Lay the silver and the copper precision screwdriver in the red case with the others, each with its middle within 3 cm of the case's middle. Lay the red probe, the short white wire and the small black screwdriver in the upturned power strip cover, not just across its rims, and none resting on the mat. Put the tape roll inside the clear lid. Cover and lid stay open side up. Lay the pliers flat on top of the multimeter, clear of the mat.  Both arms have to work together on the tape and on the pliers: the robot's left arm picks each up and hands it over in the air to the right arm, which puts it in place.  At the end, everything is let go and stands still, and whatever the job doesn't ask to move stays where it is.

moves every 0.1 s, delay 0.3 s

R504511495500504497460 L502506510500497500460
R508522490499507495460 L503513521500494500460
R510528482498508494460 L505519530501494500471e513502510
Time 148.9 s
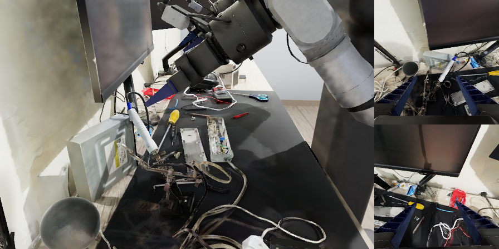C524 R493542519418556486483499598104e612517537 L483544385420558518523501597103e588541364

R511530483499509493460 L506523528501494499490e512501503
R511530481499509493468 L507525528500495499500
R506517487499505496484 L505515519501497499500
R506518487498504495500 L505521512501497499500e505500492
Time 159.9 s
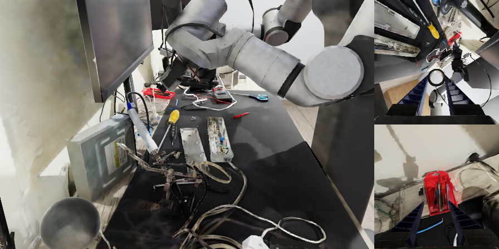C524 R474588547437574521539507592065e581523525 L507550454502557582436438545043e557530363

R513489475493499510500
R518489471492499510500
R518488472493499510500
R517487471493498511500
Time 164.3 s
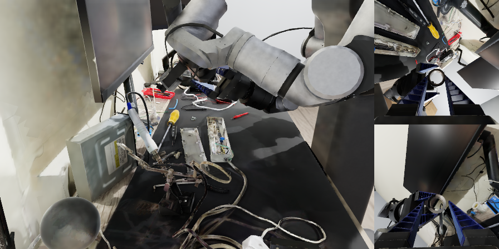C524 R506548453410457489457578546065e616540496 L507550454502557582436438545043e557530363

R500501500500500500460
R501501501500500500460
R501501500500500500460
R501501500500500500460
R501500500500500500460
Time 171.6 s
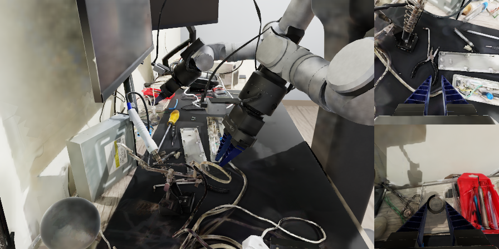C524 R463598528423562514518500598043e578532508 L518594400448585492484500599026e565527343

L500505499
L500506499
L500507499
L500507500
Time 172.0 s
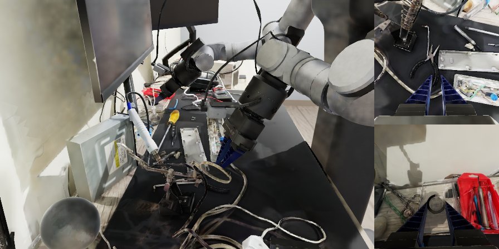C524 R463598527423562514518500598043e578532508 L518596400448585492485500599025e566527343

L500506500
L499506500
L499507500
L500505500
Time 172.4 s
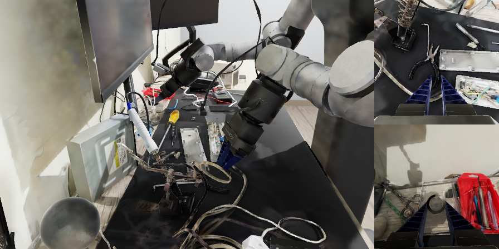C524 R463598527423562514518500598043e578532508 L518598400447585492485500599025e566527343

L501505501
L500505501
L500500500
L500500500500500500500
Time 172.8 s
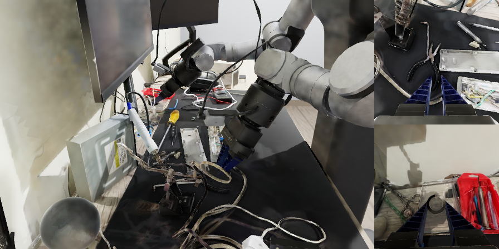C524 R463598527423562514518500598043e578532508 L517600399448585492485500599025e566527343

hold
hold
hold
R500500500500500500514 L501501500500500500475
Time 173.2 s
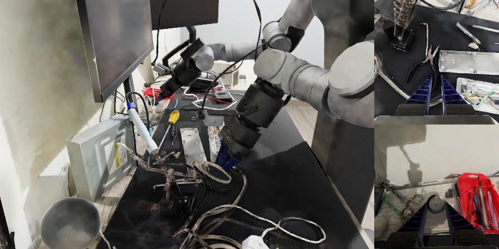C524 R463598527423562514518500598043e578532508 L516600400447584492485500599024e566528343

R500500500500500500508 L500500500500500500475
R500500500500500500506 L501500501500500500489
L501500501500500500492
L500500500500500500492
L500500499500500500492
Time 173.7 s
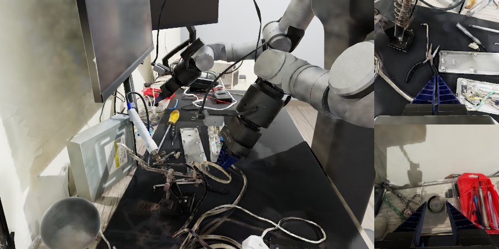C524 R463598527423562514518500598052e578532508 L516600400446584492485500599008e566527343

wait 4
R510492498497500500500 L502487501503500499492
R520484496494500501500 L504474501506500498493
R528475492489501501500 L500462510512500497493
R531470486485501501500 L499457518517499495493
R525471481483500502500 L494461525519499496492
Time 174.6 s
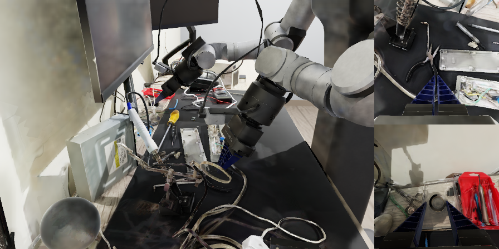C524 R465596526422562512518504598052e581532509 L518598400448585494485498599008e566526341

R519476479482500501500 L492469529519499496493
R517478479483500501500 L493473529518499496493e502498496
R517478479483501501500 L492473528518499496492e503500497
R518479478482501501500 L493473529519500495493
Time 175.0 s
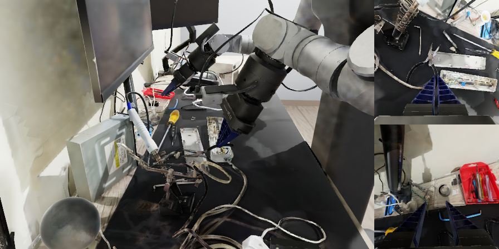C524 R476586518422562497519528594052e595534513 L518583408456588515483476595008e565521334

R517478478482500501500 L492473528518499495493
R517480478483500501500 L491474526517498495493
R517480478483501501500 L492474528518499495493
R518480477482501501500 L492474528518499496493
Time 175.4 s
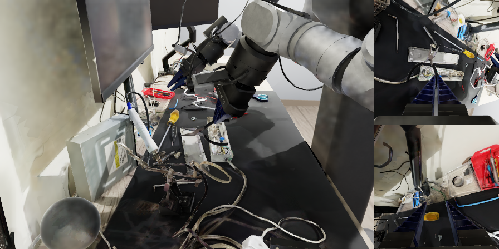C524 R483576507420557481519554582052e602535514 L517572420463585538479452585008e566520333

R517479477482500501500 L492475527518499495493
R517480477482500501500 L493475527518499495493
R517480477482501501500 L492475526518498495493e504511511
R518480477482501500500 L493474527518499495493e504513514
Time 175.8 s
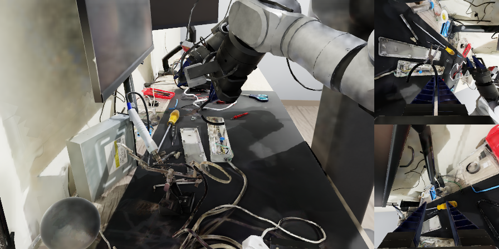C524 R489567497419549467518574564052e609535513 L515562432470574560473433569008e566520333

R518480477482500501500 L492474527518499495493
R517480477482500501500e519498495 L492475527518499495493
R517480477482500501500e520497496 L493475527518498494493
R518480476482500501500 L493475527518498494493
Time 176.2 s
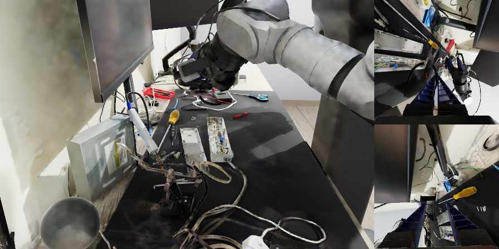C524 R495559487418538456518588544052e615536509 L513552442475560576466421552008e567523337

R517481476482501501500 L493475527518499495493
R510483476485501501500 L494482519513499496493
R504487479488500500500e508497502 L495489512508499497493
R502489482490500500500e506495510 L496491509506500499493
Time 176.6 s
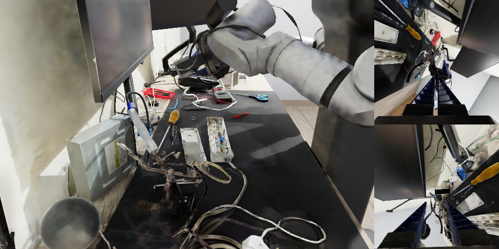C524 R502550477418523448516597517052e623536505 L511541454478540589458414528008e567528343

R503496488495499500500 L497493506504500500493
R498499491 L497496502
R493501494 L498497501
R492501494e494498512 L498497501
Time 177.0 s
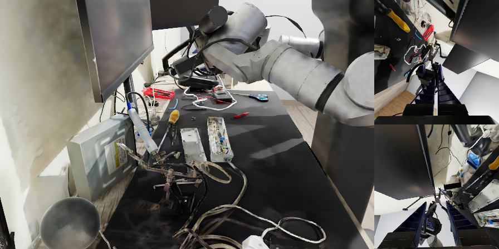C524 R504544468417511446515599497052e627535502 L510536461480527594453413515008e568531348

R494501495e496497515 L498497501
R496502495 L498498501
R496501496 L499498501
R495502497
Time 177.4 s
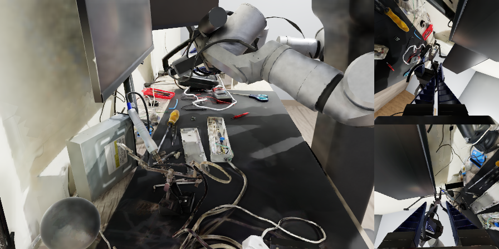C524 R502543465417510445514599495052e625535504 L510536461479526594453413514008e568531349

R495502497
R497501498e497498508
Re499497509
hold
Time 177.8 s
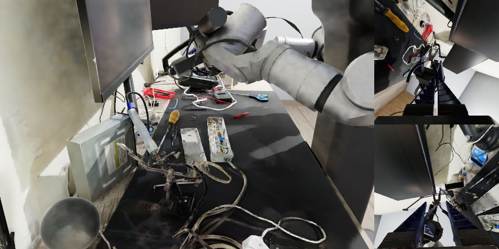C524 R500544463417510445515599496052e623536506 L509536461479526594453413514008e568531349

hold
hold
hold
R500500500500500500460
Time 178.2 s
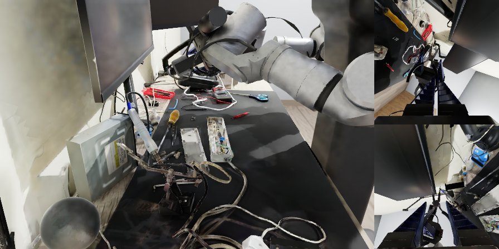C524 R500544463417510445515599496052e622535508 L509535461479526594454413514008e568531349

R500500500500500500460
R500500500500500500464
R500500500500500500482
R500500500500500500484
R500500500500500500484
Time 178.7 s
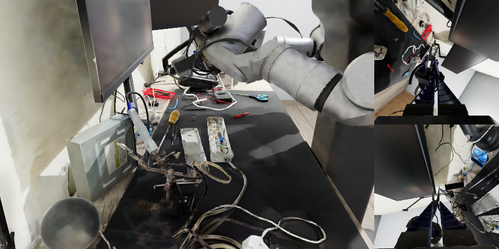C524 R500544463417510445515599496018e622535508 L509535461479526594454412514008e568531349

R500500500500500500484
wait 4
L500500499500500500516
L500499498500500500516
L502498489499500500512
R500500500500500500486 L504497480
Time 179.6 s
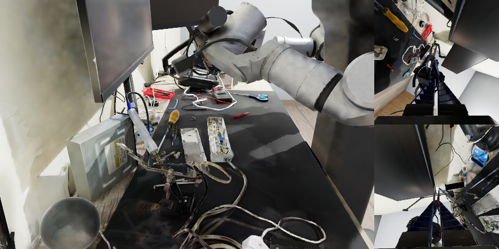C524 R500544463417510445515599495017e622535508 L509535461479526594454412514008e568531349

R511499508500500500486 L501508474492500502500
R522498516501500500486 L497518471486500505500
R522505525507499500490 L495519475486501505500
R517510528512497500490 L495518480487501505500
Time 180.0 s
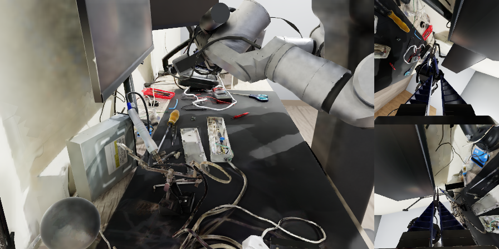C524 R500544463417510445515599495015e623534508 L510535456479528594454413516023e569530345

R512509524510497500490 L496514485490500504500
R510510525511496500490 L498515484489501503500
R510515529515496500490 L497519480486501504500
R506511523511498500490 L497513485490500504500e499497497
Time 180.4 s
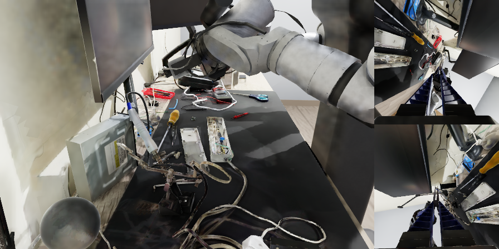C524 R508546472419515444515599505015e629531512 L508542447477543587460414532023e567525339

R507512521511497500490 L498514486491501504500e499498498
R509515527515495500490 L496519481488501504500
R506511523510497500490 L497515484490501503500
R506511522511498500490 L497513485490500503500
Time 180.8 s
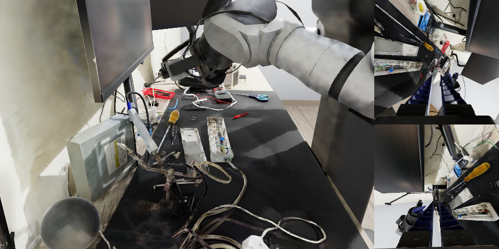C524 R512551482422526443513596525015e630527519 L506549439474556579465419546023e566522336

R509514527515496500490 L496518480486500504500
R507510522511497500490 L497513486490501503500
R507511523510498500490 L497513486491501503500
R510515528515496500490 L495519480487501505500
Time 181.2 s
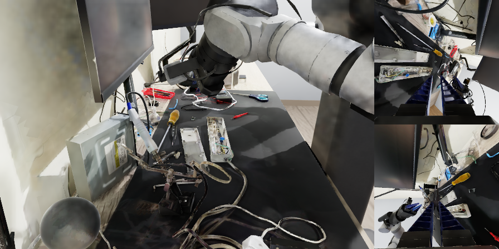C524 R515557492425536444510589544015e630523524 L504556432471567569469426559023e565520334

R507511523511497499490 L497515485490501503500
R507511521511497500490 L498514485490501503500
R508514527515496500490 L495518479487500505500
R507511522511497499490 L498514485490500503500
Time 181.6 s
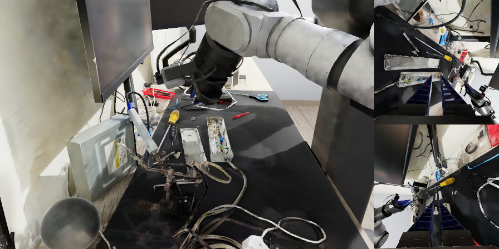C524 R518562502428546448507580560015e631519529 L503562425468575558474434571023e563518333

R507511522510497500490 L498514486490501503500
R509515528514496500490 L495518480487501504500
R507511523511498500490 L498514485490500503500e501504503
R507510521511497500490 L497514484490500503500e501505504
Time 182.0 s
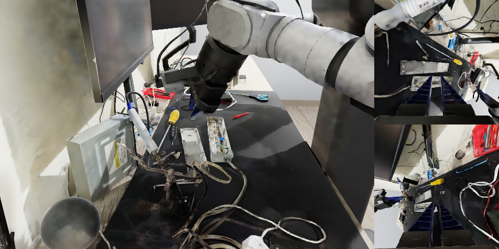C524 R521566510430554453504569572015e631516531 L501567419465581548477443579023e563517332

R509514528515496500490 L497518480487501504500
R507510523511498500490 L498515484490501502500
R507511522511497500490 L497514486491501502500
R508514528515496500490 L494518479487500505500
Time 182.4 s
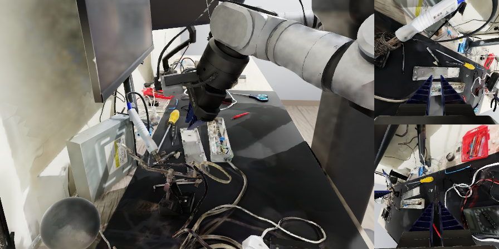C524 R525572521433563460499552585015e632513533 L499574411459585532481457589023e562518334

R507510522510498500490 L498515484490500503500
R507510521510497500490 L499515485490500502500
R508514529515496501490 L494518479487500504500
R507511522511497500490 L498515485490500503500
